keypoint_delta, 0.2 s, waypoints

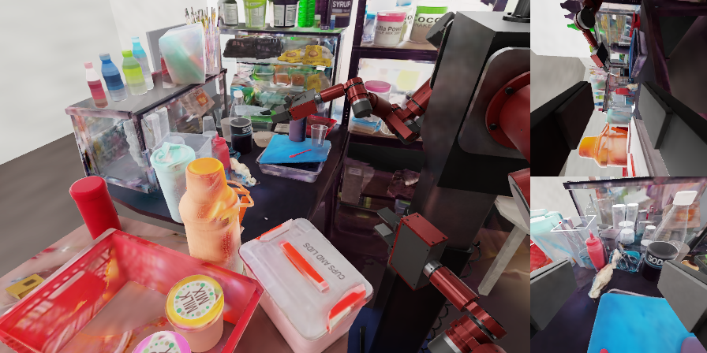R 37 438 1026, -90 41 12, 16 7 99, 77. L 280 518 554, -37 -1 93, 4 100 3, 43. Camera 675, -1 57 82, 100 1 0

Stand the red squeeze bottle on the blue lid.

R395529479517508462484500474 L500500499500497500501506501
